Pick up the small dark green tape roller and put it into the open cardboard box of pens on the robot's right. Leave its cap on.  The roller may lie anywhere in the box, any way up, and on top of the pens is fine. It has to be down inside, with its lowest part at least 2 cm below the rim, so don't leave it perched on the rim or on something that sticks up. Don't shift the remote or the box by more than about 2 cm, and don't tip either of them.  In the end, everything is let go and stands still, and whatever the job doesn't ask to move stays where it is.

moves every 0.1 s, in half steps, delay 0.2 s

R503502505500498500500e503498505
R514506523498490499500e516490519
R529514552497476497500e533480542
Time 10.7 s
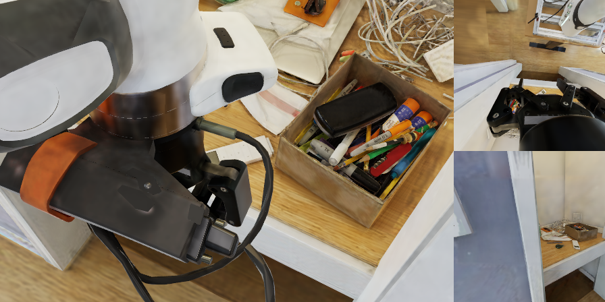C560 R486629301502599490409506540087e388560237

R548526589494460498500e555470568
R560542626491446498500e579462598
R570560661492434501500e601460627
R573582690490422502500e619466653
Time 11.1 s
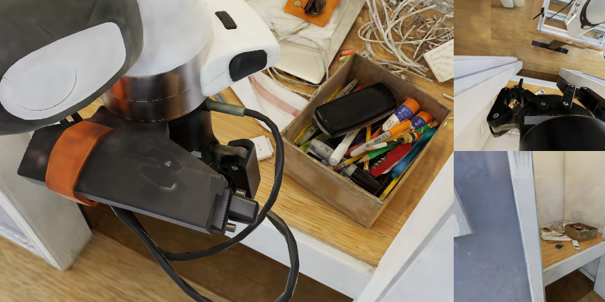C560 R490632309506599489404509525087e393557244

R569608713489414506500e632480675
R558636733491408511500e640498690
R541604673494434510500e605506644
R529622678495430512500e604524648
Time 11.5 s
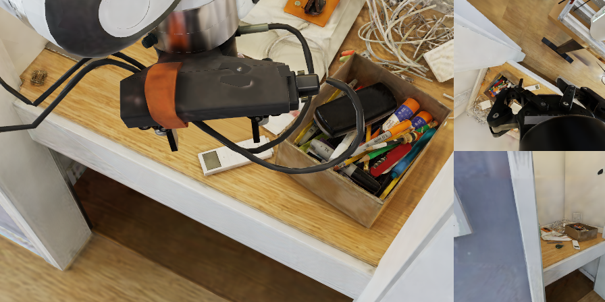C560 R497644333511599487401510489087e405554259

R515640687500422513500e602542649
R494670709503412515500e605562660
R492632659502436513500e580554622
R476650656504436514500e577568625
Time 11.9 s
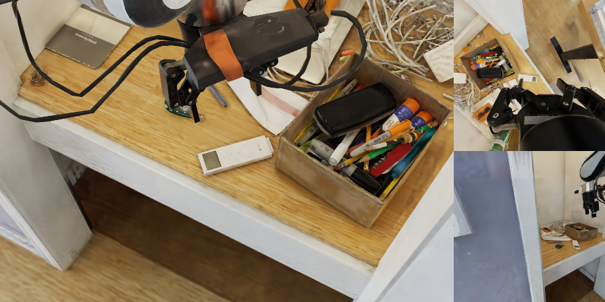C560 R499665359511599488412504452087e419556281

R464658654507434517500e573580621
R447670656510430516500e570592621
R436672648511434518500e564598616
R435658627510444516500e554596602
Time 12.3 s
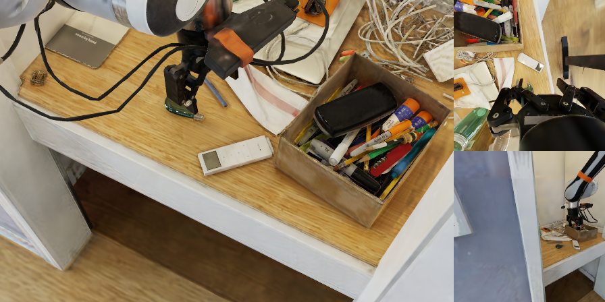C560 R493689381508599492434500425087e430566299

R449626602509456513500e541582581
R471580573508470509500e528560553
R491536550508484507500e515534529
R502506534507492504500
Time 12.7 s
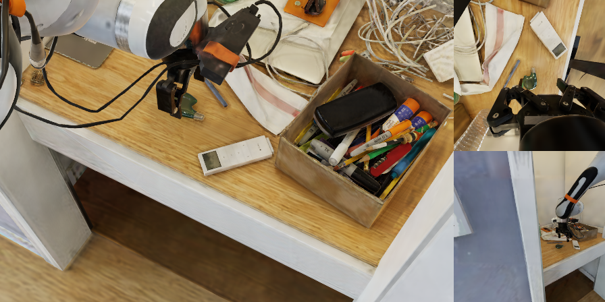C560 R482713396502600497458498409087e438577312

R507490525506496502500
R504488520504498501500
R503490515
R502492513
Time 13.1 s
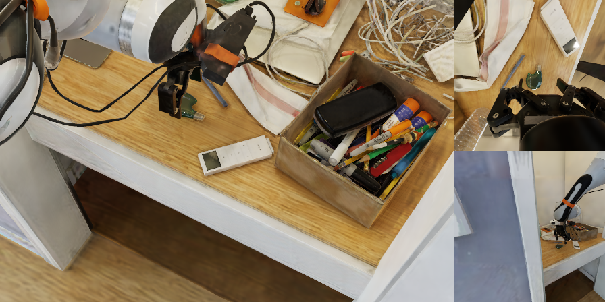C560 R481717400501600498462498407087e439581316

R501494511
R500496506
R500500503
hold
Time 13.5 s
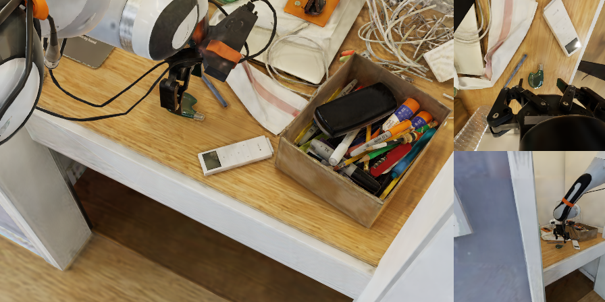C560 R482716401500600499462500407087e439581316

hold
hold
hold
hold
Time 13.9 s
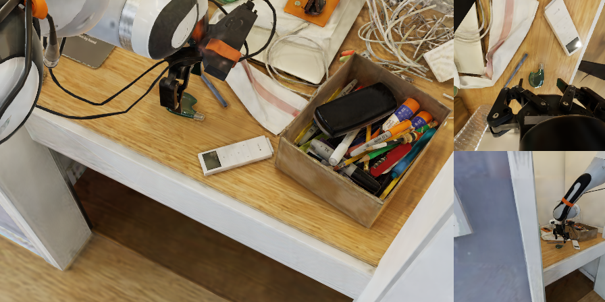C560 R482716402500600500463500407087e439581316

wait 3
R488514508
R480528514
R476530516
R481536516
R491534513501506498500
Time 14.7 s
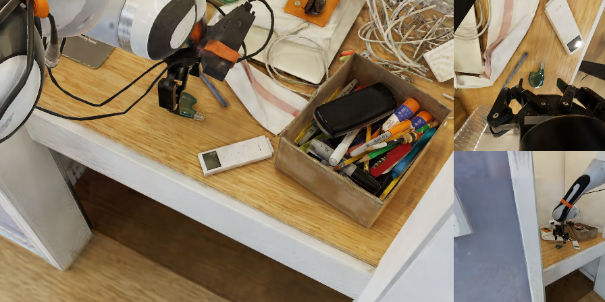C560 R480718402499600499464498407087e439583317

R498532511504508498500
R502528510504508498500
R502524510504506498500
R502518510504506498500
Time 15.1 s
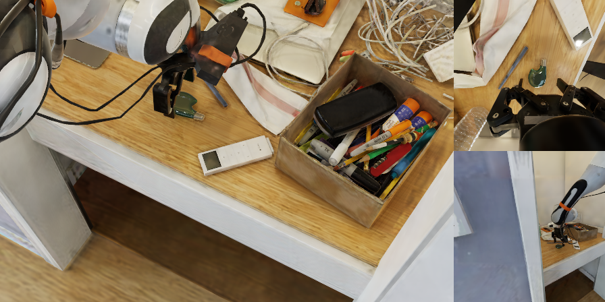C560 R478722403499600498464498407087e439585319

R502516510504506498500
R501518508503506497500
R501518508503506497500
R501514508503506497500
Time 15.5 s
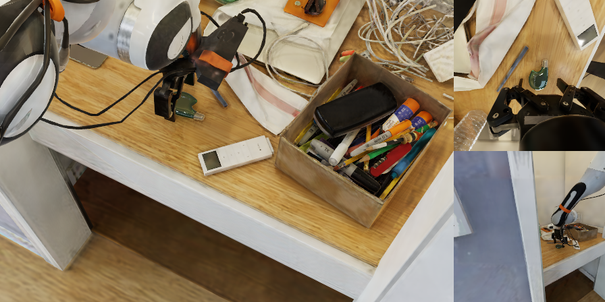C560 R478725403499600498464498407087e440587320

R502508507505506497500
R503504508505506497500
R503500505503506497500
R502500504503506497500
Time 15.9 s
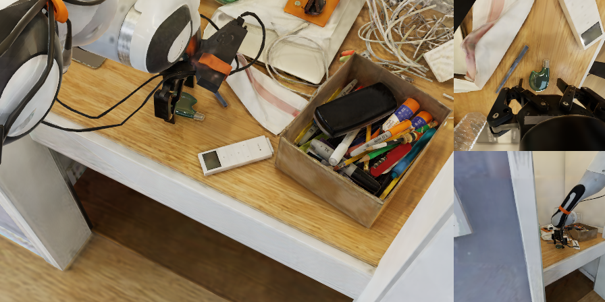C560 R478727404499600498464498407087e440588321

R502500504503506497500
R502500504
hold
hold
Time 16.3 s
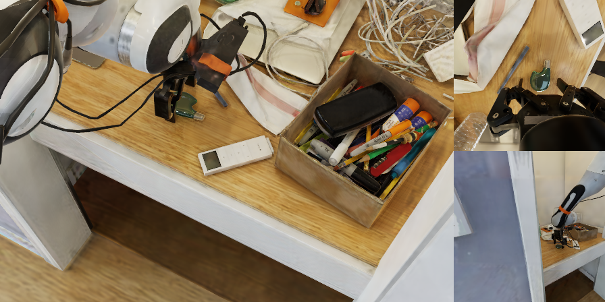C560 R478727404499600499462499408087e440588321

hold
R500502494
R500500494
R500500494
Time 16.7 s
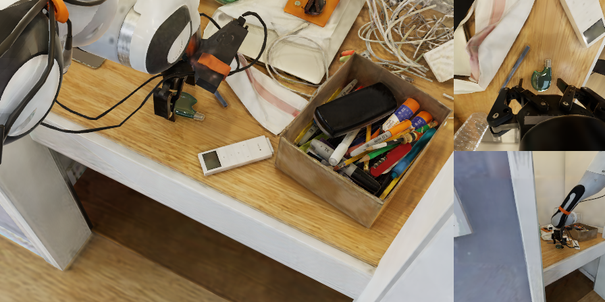C560 R478727405499600500461500408087e440588321

hold
hold
hold
hold
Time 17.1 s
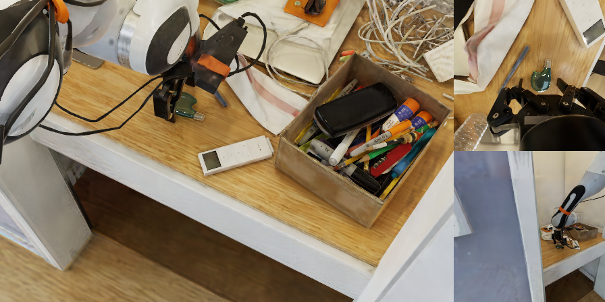C560 R478728405500600500461500408087e440588322

hold
R500496500500500500460
R500496500500500500460
R500496500500500500460
R500496500500500500460
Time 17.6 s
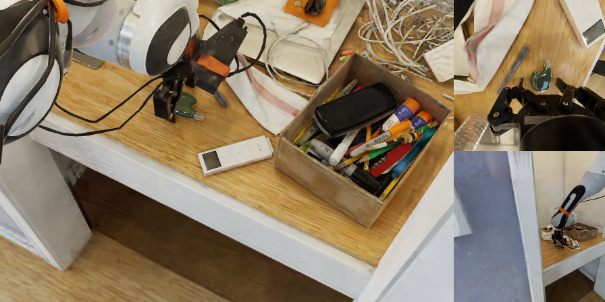C560 R478728404500600500461500408080e440588322

R500496500500500500460
R500496500500500500460
R500496500500500500460
R498498499500500500460
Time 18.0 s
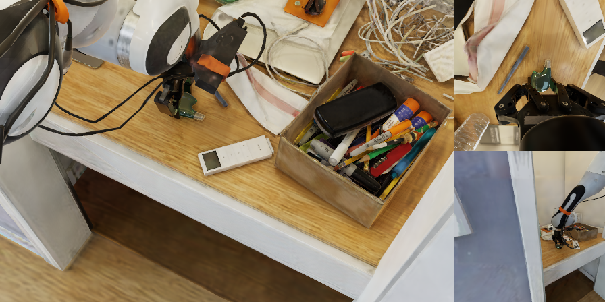C560 R478728405500600500461500408050e440588321

R498498499500500500460
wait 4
R498478499
R500456500
R510414495500510500490
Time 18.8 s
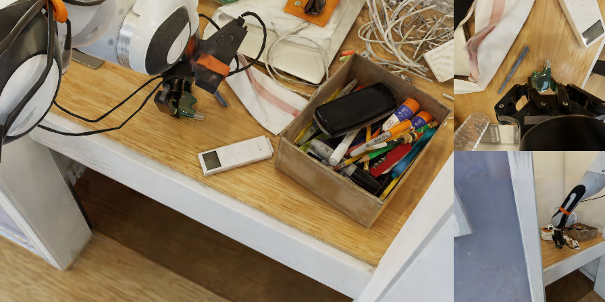C560 R478727404500600500461500408050e440587321

R517382486499522502490
R539368470497532503490
R555366458499538504490
R571380445499540507490
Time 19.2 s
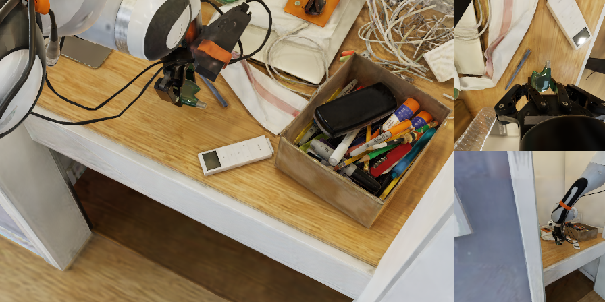C560 R481716405502600500456501410050e438583318

R581394440499540507490
R578422443501536508490
R570442452501532508490
R565456461501530508490
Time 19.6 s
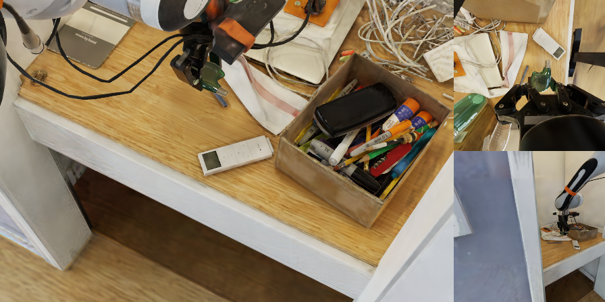C560 R495696396504600500438502422050e436574309

R566466467501528508490
R570472471501528508490
R575474472502526507490
R577482472503526508490
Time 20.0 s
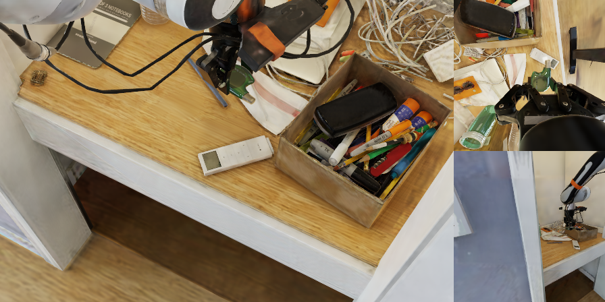C560 R506689388503600499427502432050e438572304

R579488473503526508490
R582492473502526510490
R585500475501526508490
R588510478502526507490
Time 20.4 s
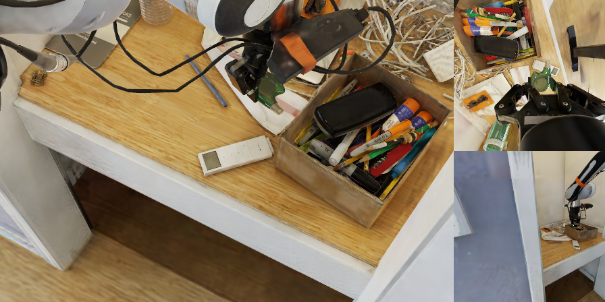C560 R517686382503600499420502441050e440572303

R589516482503526508490
R589522482503526508490
R592522482503528508490
R594520480503526508490
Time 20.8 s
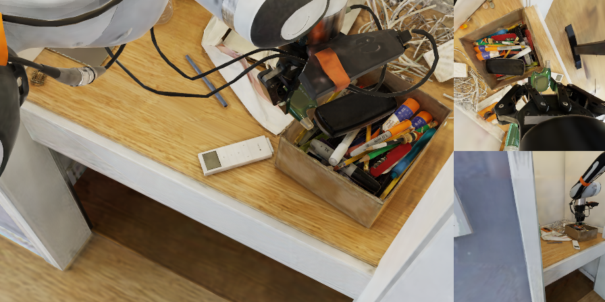C560 R529685374503600499412502452050e444574302

R594524483503518508490
R594530483503510508490
R588532486503506508490
R566532497503500508490
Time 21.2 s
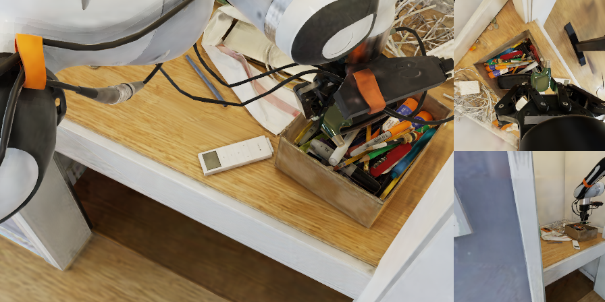C560 R542686367503600498407502463050e449578302

R557534502505496507490
R549532505505494507490
R546532505505494507490
R541530504505494507490
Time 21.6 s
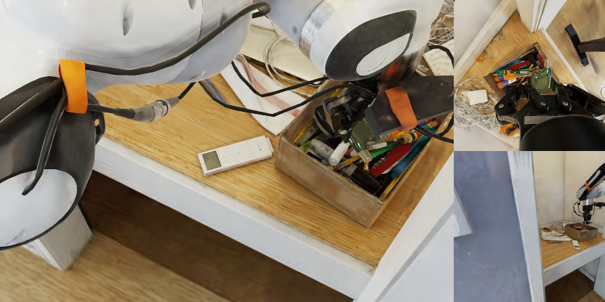C560 R552689363503600498406502466050e455583302

R537528506505494507490
R530526508505494510490
R526524509505494510490
R526522509506494508490
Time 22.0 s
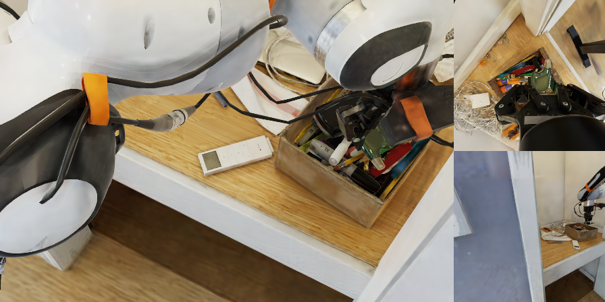C560 R557691361503600497406502466050e458586303

R526522509505494507490
R525522508505496507490
R519520511505496507490
R515520513506494508490
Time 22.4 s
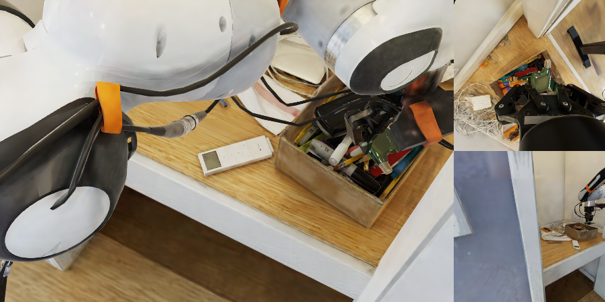C560 R559692360503600497406502466050e459588303

R511518515506494508490
R508516515506494508490
R507516514506494508490
R505514515506494508490
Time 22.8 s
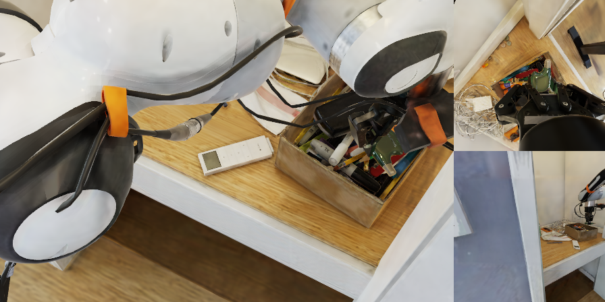C560 R561693359503600497406502467050e460589303

R509512513505496507490
R511504512
R509498511
R506494508
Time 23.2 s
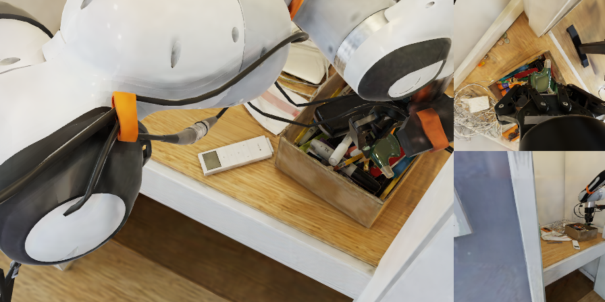C560 R560695360499600499406499465050e462591303

R500492506
R499494502
R496498499
R497500497
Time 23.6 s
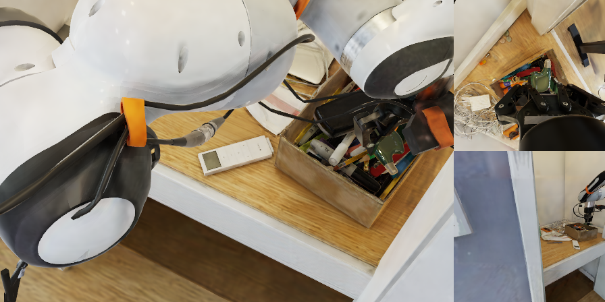C560 R562695362499600500407499464050e463593304

R495500496
R495500496
R497500497
R497500497
R497500497
R497500497
R497500497
R498516496
R500530497
R504532498
R507536501500502497490
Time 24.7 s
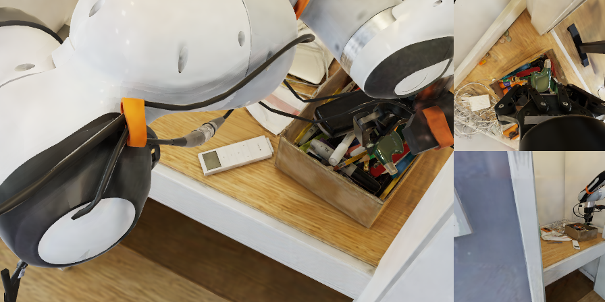C560 R561695361499600500407499464050e463593304

R510534504
R510532506502502494490
R512528508502502494490
R510526506502504494490
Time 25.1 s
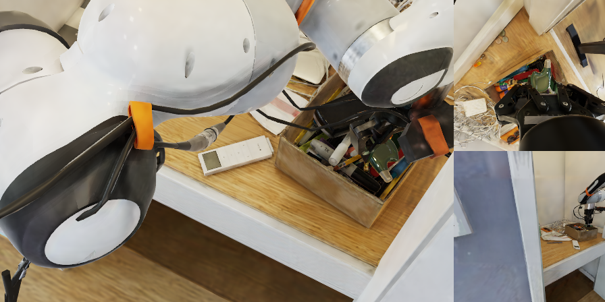C560 R561700360498600499407497464050e464595304

R509518508
R509518508
R509520508
R509516508
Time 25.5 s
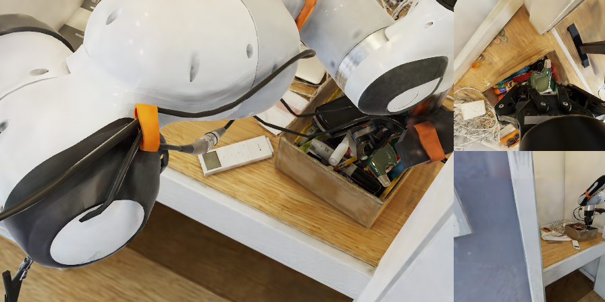C560 R561703360498600499406498465050e464596305

R509514508
R511510509
R511506509
R508504507
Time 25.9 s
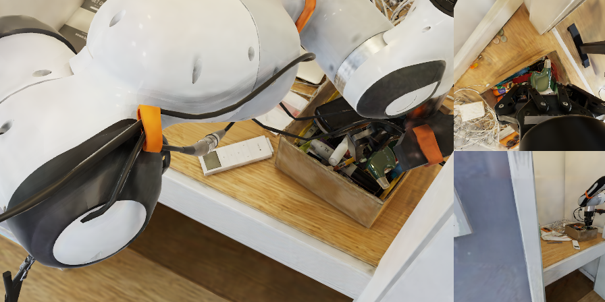C560 R561704360499600499406498465050e464596305

R503504505
R502502504
hold
hold
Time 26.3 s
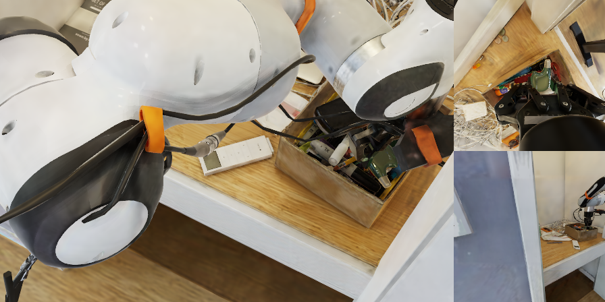C560 R562705361500600500406500466050e465597305

R500498500499498502514
R500498500499498502510
R500498500499498502510
R500498500499498502505
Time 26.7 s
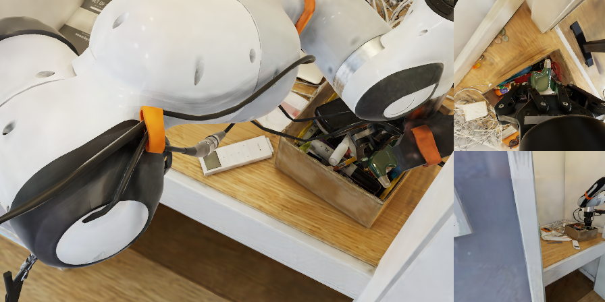C560 R562705361500600500406500466055e465597305

hold
hold
hold
hold
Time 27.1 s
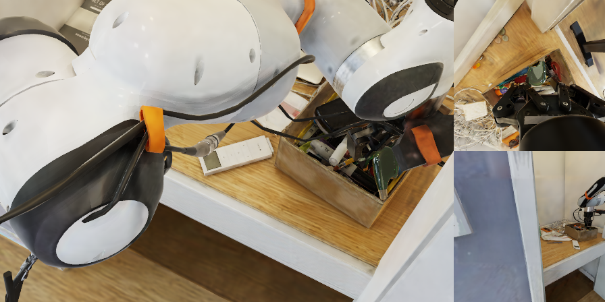C560 R562705361500600500406500466060e465597305

hold
hold
hold
R501482498
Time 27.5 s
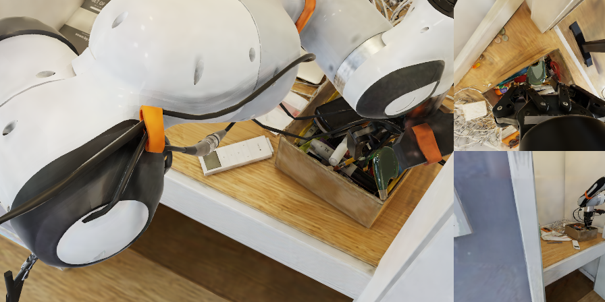C560 R562705361499600500406499466060e465597305

R501462498
R501428498501500498510
R500400494501500498510
R497394492500500500525
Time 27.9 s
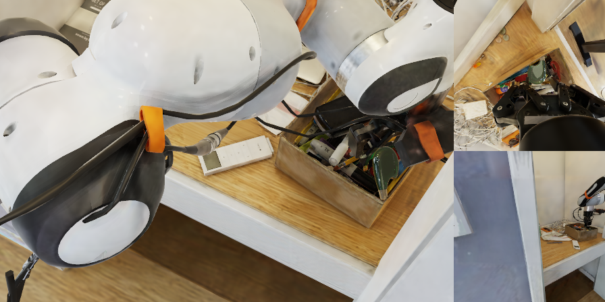C560 R562703362499600500406499466061e464597305

R491398489500500500517
R491430489498500499515
R489462488497500500506
R491486487
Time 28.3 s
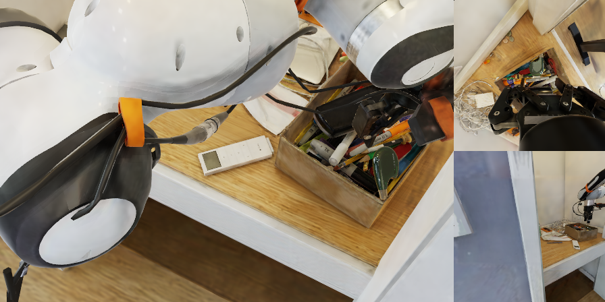C560 R563690363500600501406500466084e463593304

R492496488
R494496489
R496496489
R496496489
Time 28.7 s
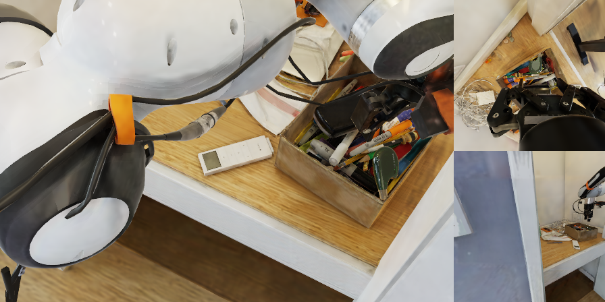C560 R563687363499600501406499465087e462592303

R495496490
R494496492
R492496493
R494496495
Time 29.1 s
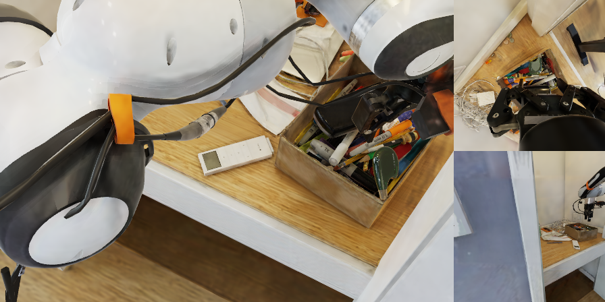C560 R563687362499600500406499466087e462592303

R495496496
hold
hold
hold
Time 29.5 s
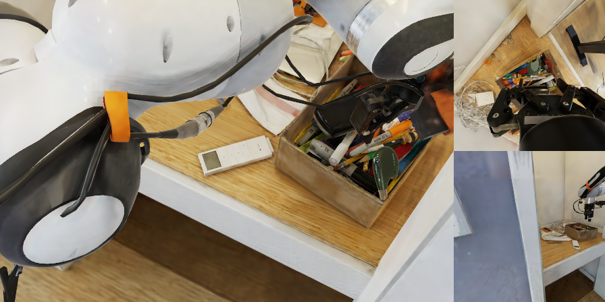C560 R562686361499600499406499465087e461591303

hold
R503502503
R503502503
R505502504
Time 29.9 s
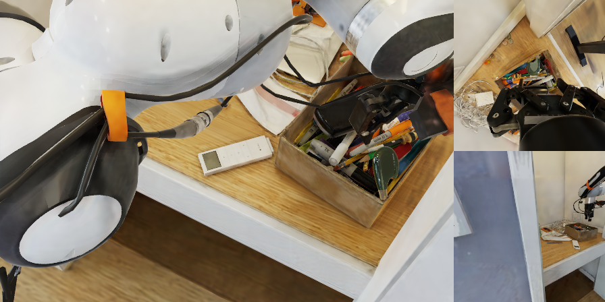C560 R562686361499600499406499465087e461590303

R505502504
R505502504
R505502504
R503502503
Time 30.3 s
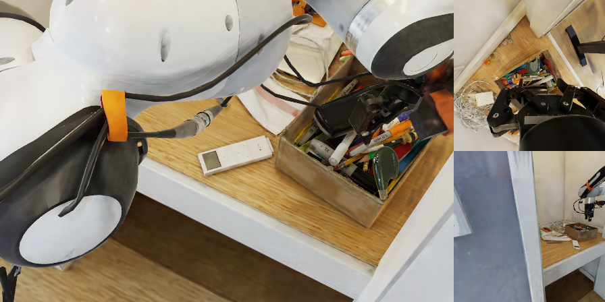C560 R562686361499600499406499465087e461590303

R503502503
hold
hold
hold
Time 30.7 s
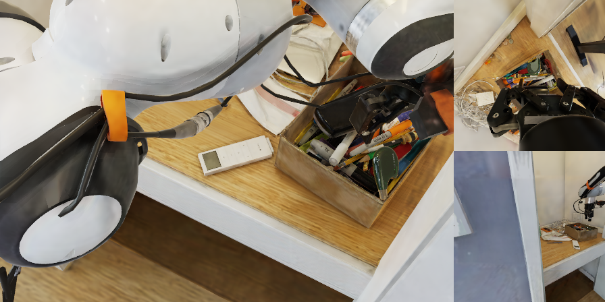C560 R562686361500600499406499465087e461590303

hold
hold
hold
hold
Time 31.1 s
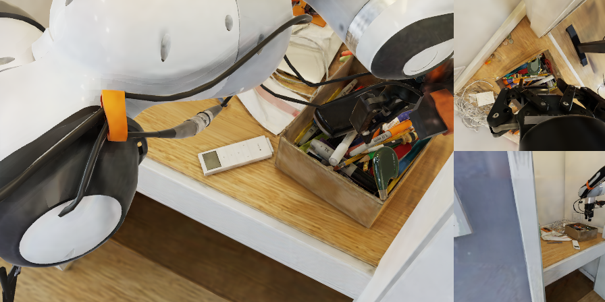C560 R562686361500600499406499466087e461590303

done
